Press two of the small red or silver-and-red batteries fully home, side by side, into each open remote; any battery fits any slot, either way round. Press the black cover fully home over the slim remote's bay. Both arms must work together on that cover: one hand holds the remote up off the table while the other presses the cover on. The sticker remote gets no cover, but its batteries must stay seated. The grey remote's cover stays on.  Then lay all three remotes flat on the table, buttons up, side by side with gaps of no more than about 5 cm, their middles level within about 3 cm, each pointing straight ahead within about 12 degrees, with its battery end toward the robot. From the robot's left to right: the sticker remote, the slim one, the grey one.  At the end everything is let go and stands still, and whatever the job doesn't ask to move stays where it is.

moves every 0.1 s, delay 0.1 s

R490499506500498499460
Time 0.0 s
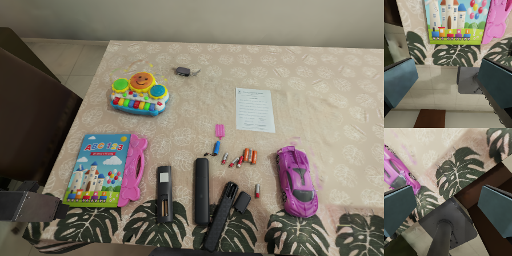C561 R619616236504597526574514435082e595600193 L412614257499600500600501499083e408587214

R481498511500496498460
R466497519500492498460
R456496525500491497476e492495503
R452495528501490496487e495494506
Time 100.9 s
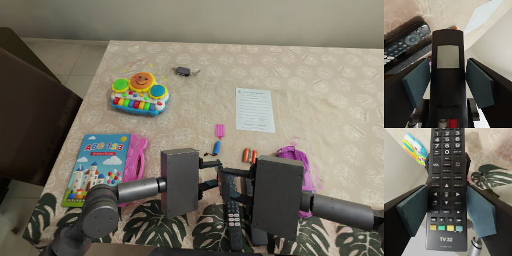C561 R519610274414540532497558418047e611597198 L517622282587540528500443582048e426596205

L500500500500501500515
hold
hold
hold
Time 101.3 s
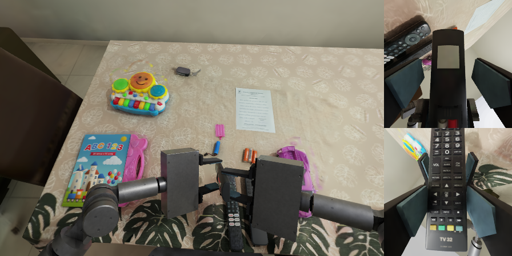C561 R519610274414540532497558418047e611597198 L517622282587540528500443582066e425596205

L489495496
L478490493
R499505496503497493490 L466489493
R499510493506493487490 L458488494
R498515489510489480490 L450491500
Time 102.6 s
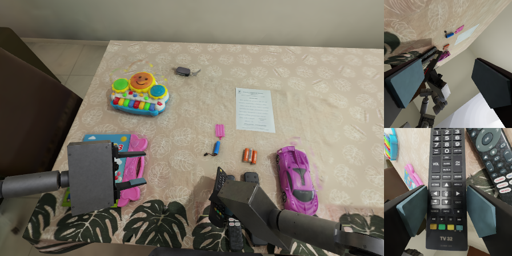C561 R517626263450582527567557452047e603586210 L466613283587541528500443582066e393593202

R497512491509491483490 L497498501
R497513491509490482490
R497514490510489480490
R497514489511489480490
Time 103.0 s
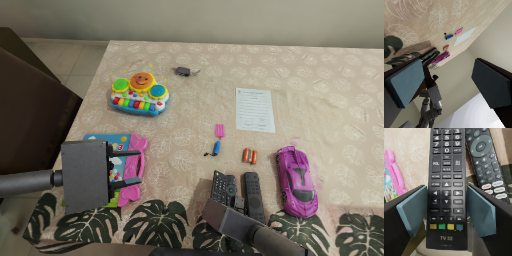C561 R516632259470590533587540471047e594582212 L464612283587541528500443582066e393593202

R497514489511489480490e474487502
R497513491509491482490e475487501
R498511494508492484490
R497513493507492485490
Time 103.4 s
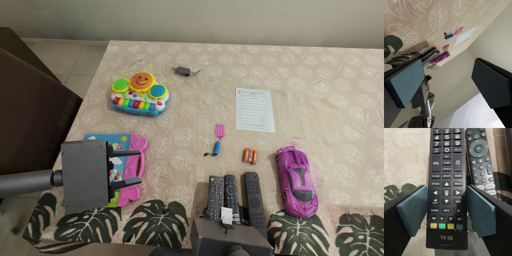C561 R515638255491590543598516488047e584578212 L464612283587540528500443582066e393593202

R498516492507492486490
R498517495505495492490
R499518498502499497490
R501514499
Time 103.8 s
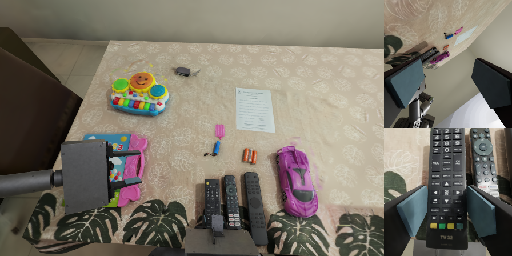C561 R514644253501587550600500498047e576578209 L464612283587540528500443582066e393593202

R500510499
R500505500e500497503
Re501496504
R500499501500499500514
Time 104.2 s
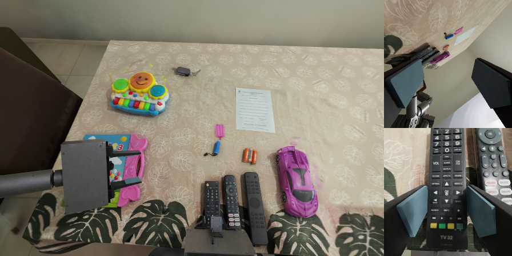C561 R514648253502587550600500497047e575578208 L464612283587540528500443582066e393593202

R500500500500500500512
R501500500500500500509
hold
hold
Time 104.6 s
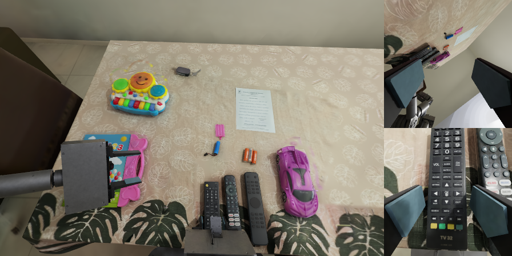C561 R514648253501587550600500498059e575578208 L464612283587540528500443582066e393593202

hold
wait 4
R500489500
R500478500
R509473503
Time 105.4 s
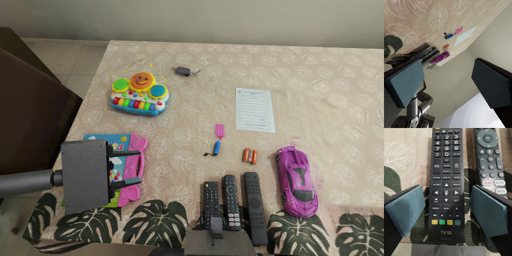C561 R514645252501587550600500498059e577577209 L464612283587540528500443582066e393593202

R518472505499500500500
R533477509497500500500
R544482511497500500500
R550484512497501500500
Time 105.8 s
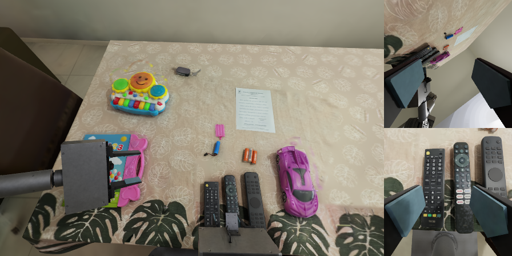C561 R524634254501588548600500499059e586575215 L464612283587540528500443582066e393593202

R549485512496500500500
R549484512497500500500e544505503
R550484512497501500500e542507499
R548486510496501501500
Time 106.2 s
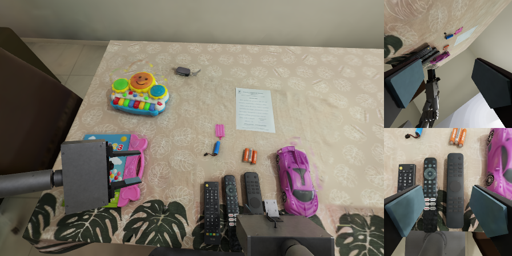C561 R545627260501590544600499499059e605575220 L464612283587540528500443582066e393593202

R548485511497500501500
R542486510498500500500
R536488509498501500500e524502495
R526491507498500500500e515505494
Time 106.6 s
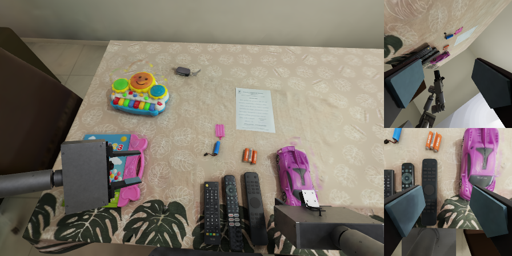C561 R564621263501592539600500499059e621575219 L464612283587540528500443582066e393593202

R519495503
R510497502
R504499501
hold
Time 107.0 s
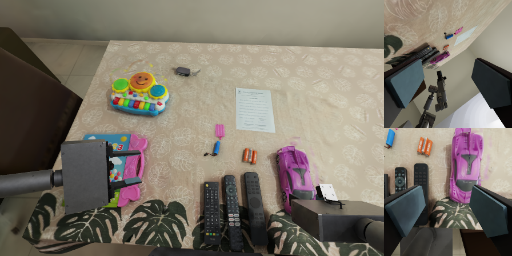C561 R571619265501592538600500499059e625575218 L464612283587540528500443582066e393593202

hold
hold
hold
hold
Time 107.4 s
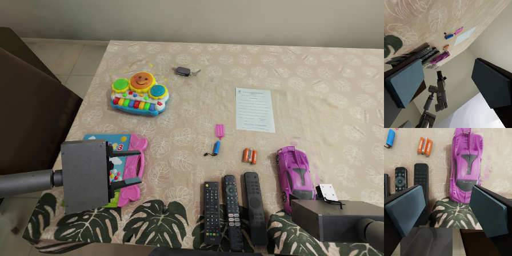C561 R571619265501593538600500499059e626575218 L464612283587540528500443582066e393593202

hold
hold
hold
hold
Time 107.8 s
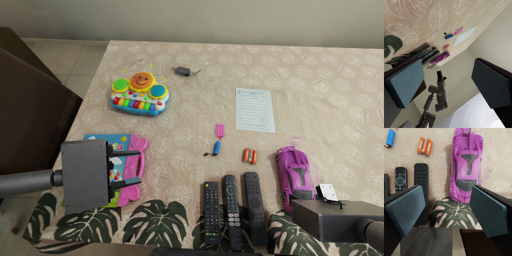C561 R571619265501593538600500499059e626575218 L464612283587540528500443582066e393593202

hold
hold
hold
hold
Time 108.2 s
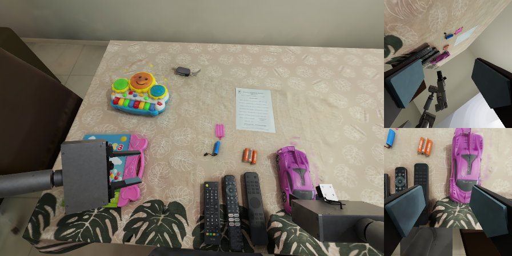C561 R571619265501593538600500499059e626575218 L464612283587540528500443582066e393593202

done
